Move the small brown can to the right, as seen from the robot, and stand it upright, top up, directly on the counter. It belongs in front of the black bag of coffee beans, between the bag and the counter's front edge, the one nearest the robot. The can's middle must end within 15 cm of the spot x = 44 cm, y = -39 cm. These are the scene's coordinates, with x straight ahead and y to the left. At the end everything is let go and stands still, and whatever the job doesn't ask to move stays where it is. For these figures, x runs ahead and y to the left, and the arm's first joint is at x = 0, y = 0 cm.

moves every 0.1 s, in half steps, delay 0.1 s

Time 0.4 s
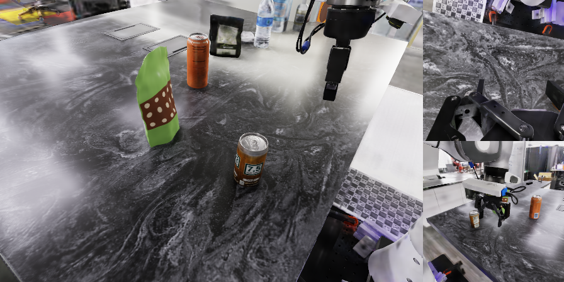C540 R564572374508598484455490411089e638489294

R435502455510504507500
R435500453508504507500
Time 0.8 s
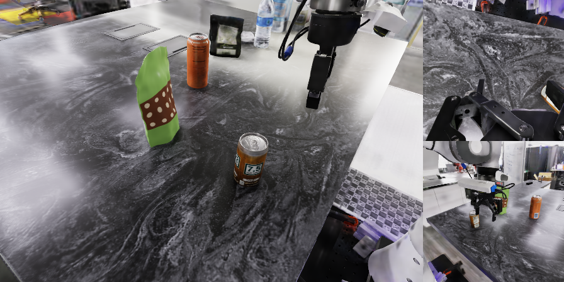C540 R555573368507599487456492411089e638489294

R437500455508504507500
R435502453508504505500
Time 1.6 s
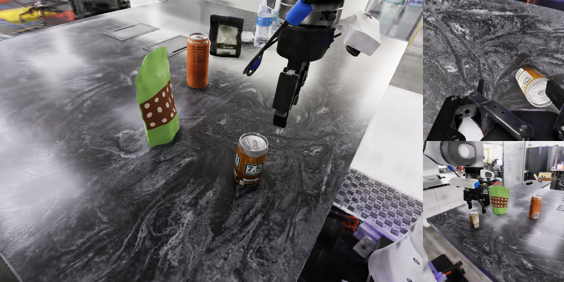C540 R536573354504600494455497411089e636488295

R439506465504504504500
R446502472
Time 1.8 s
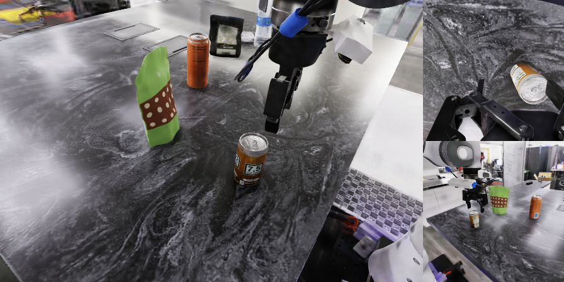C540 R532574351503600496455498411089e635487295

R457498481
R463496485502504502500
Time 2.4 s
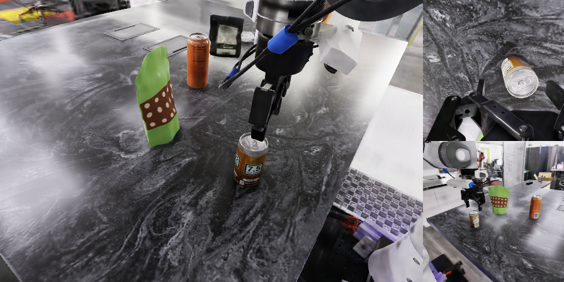C540 R526575347503600498455499411089e632486296

R467498485504504504500
R473496488
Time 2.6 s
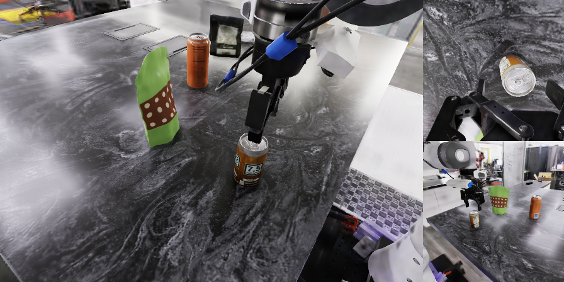C540 R525575346502600499455500411089e632486296

R479496490
R482496495
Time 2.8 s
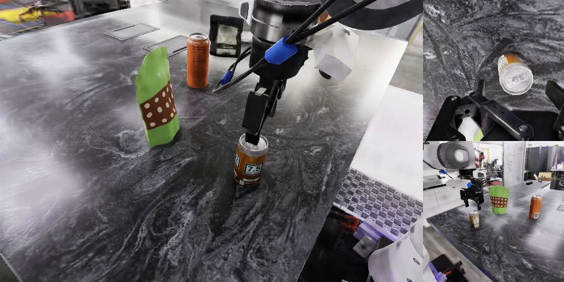C540 R524576346502600500455501411089e632486296

R484496497
R484496497
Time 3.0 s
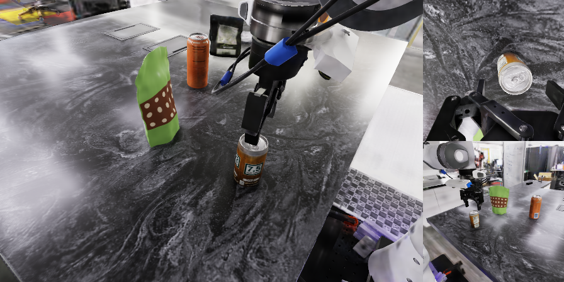C540 R523576346501600500455501411089e632486296

R486496495
R490498497
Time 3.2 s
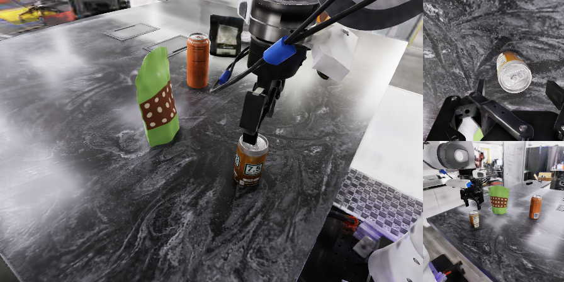C540 R522575345501600500454500411089e631486296

R494498498
hold
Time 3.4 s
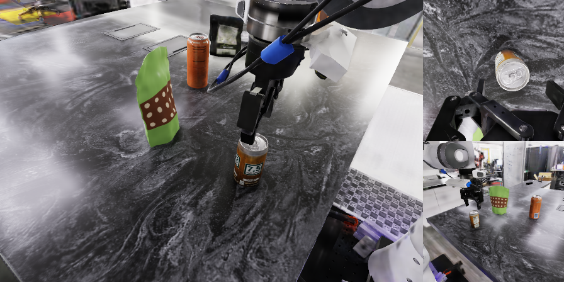C540 R522575345501600500454500411089e631486297

hold
hold
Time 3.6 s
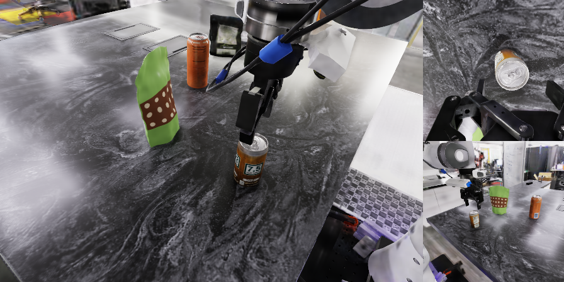C540 R521575345501600500453500412089e630486297

hold
R502520498
R502538498
R502564498
R504586498
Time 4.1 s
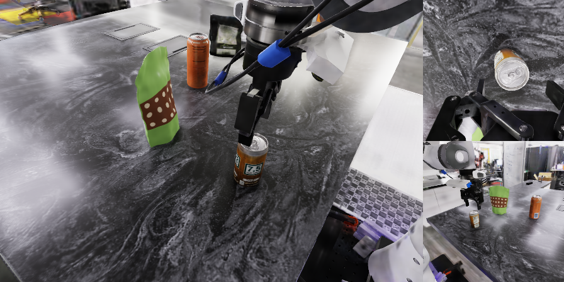C540 R521577345500600500453500411089e630486297

R506584496
R508574497
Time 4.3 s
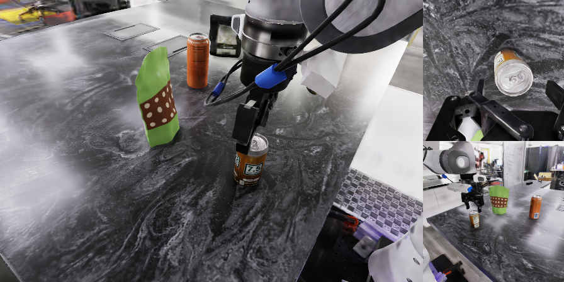C540 R520582345501600500454500411089e628485298

R508552497
R508536499
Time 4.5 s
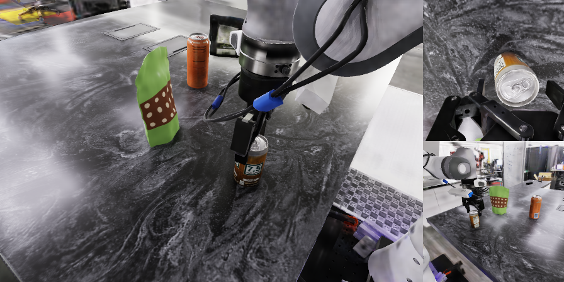C540 R520587345501600500453500411089e627485299

R506522498
R506516498
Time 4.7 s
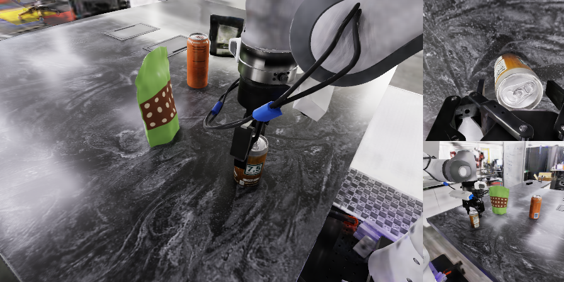C540 R521590345501600499453500411089e625484299

R506512496500500500460
R508510497500500500460
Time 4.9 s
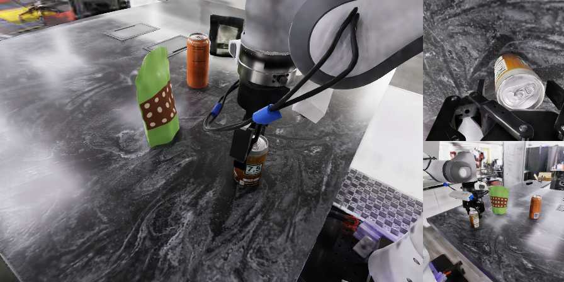C540 R520591345501600499453500412088e625484299

R508508497500500500460
R508508497502500500460
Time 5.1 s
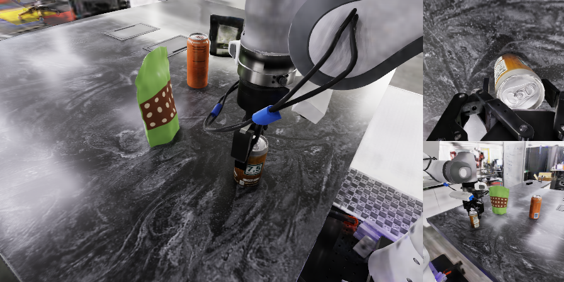C540 R520591345501600499453500412071e625484299

R508508497502500500460
R508508497502500500460
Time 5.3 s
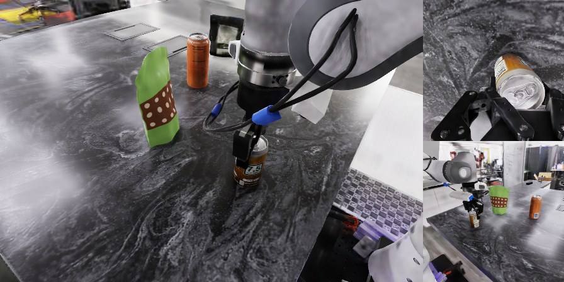C540 R520591345501600499453500412058e625484299

R508508499500500500460
R508508499500500500460
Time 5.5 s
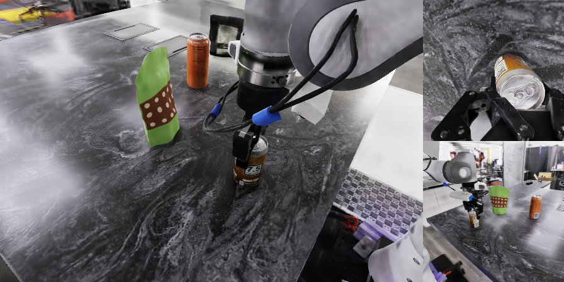C540 R520591345501600499453500412058e625484299

R508508499
R508508499
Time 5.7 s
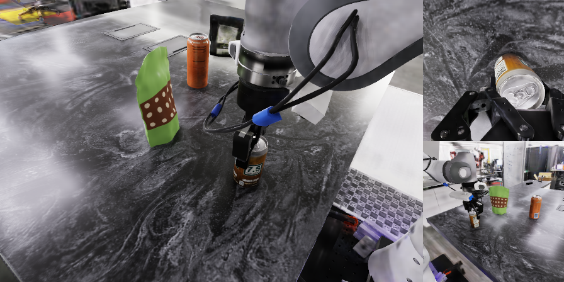C540 R520591345501600500453500412058e625484299

R508508499
R508508499
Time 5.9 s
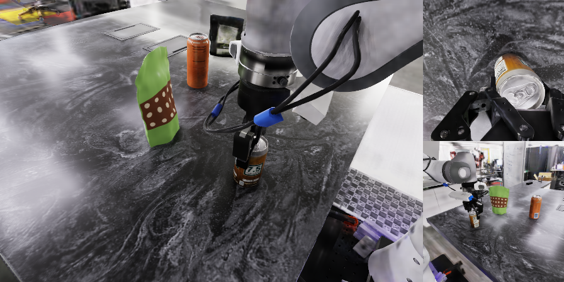C540 R520591345500600500453500412058e626484299

R508490499
R508474501
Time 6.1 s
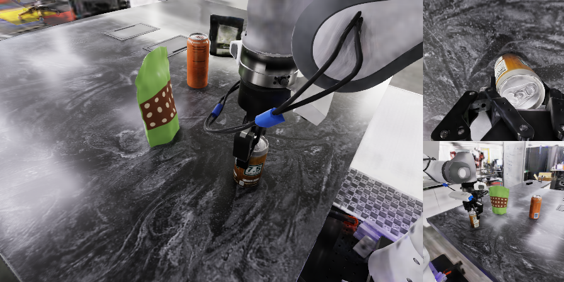C540 R520591345500600500453500412058e626484299

R513436511
R518398522
R516398521
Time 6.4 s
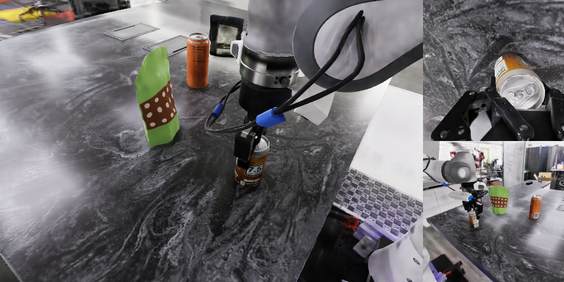C540 R521590345501600500453500412058e627485299

R510412523
R509438519
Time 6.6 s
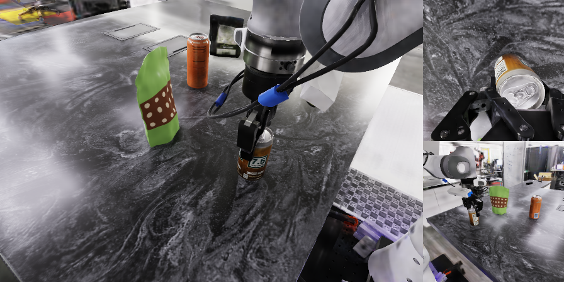C540 R522584345500600499452500412058e629485298

R507458517
R507466517
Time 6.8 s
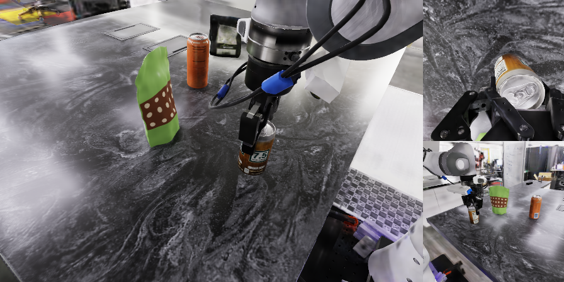C540 R522582345499600500452499412058e630486297

R505468516
R505470516
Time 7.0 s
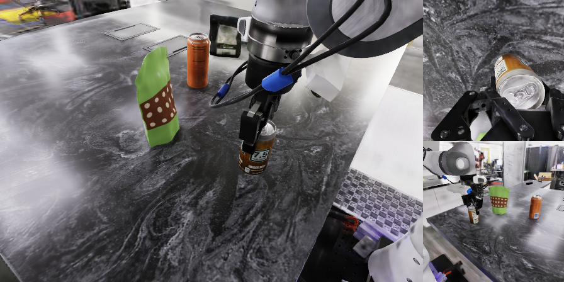C540 R522581346500600500452499412058e630486297

R503478512
R502488506
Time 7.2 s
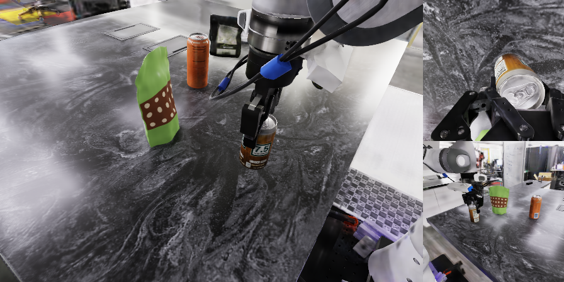C540 R523579347500600500452500412058e630486297

hold
R500504498
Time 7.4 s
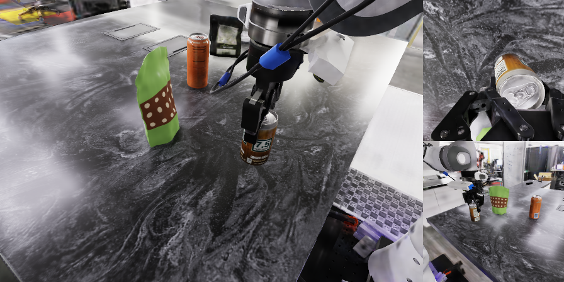C540 R523577348501600500453500412058e630486297

R500506498
R500506498
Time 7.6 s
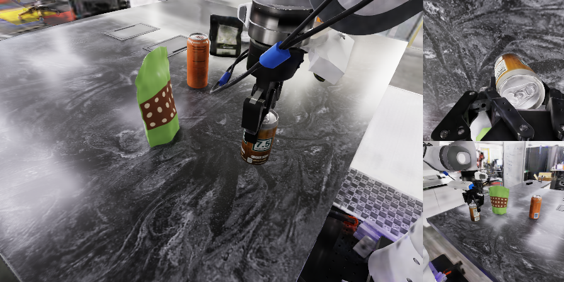C540 R523577348501600499453500412058e630486297

R498506498
R498506498
R498504498
R498504498
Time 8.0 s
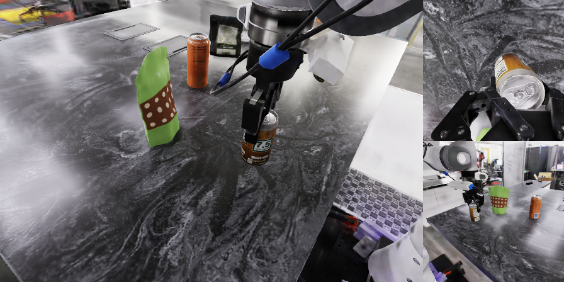C540 R523578348501600499453500412058e630486297

hold
hold
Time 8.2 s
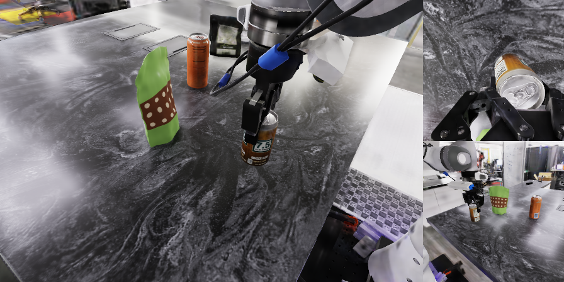C540 R523578348501600499453500412058e630486297

hold
R512500525
R526500552
R530500558
R538500573
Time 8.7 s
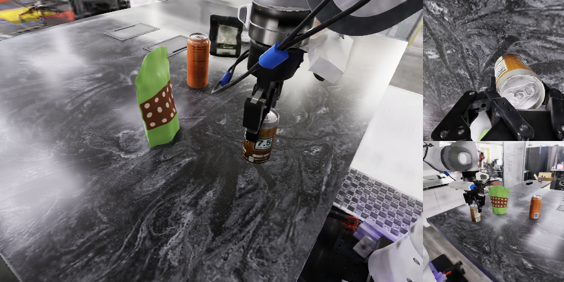C540 R524578351502600500454501411058e630486297

R542502580
R547502586
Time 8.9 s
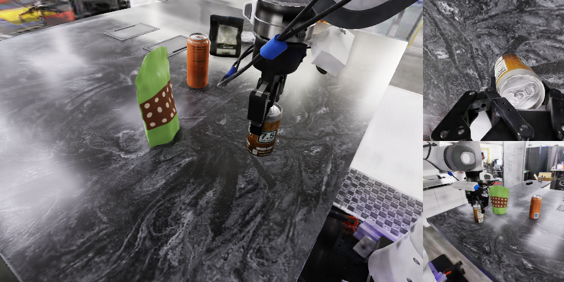C540 R527578356502600500453501412058e630486298

R537502567
R537502569
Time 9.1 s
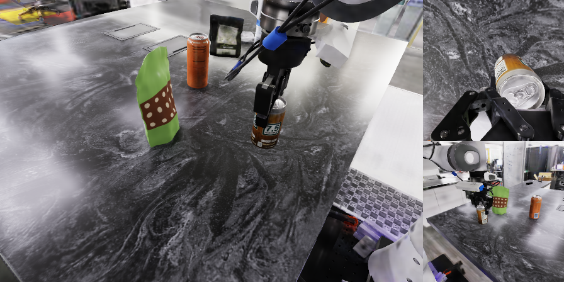C540 R530578362502600500453500412058e630486298

R536502573
R539500585
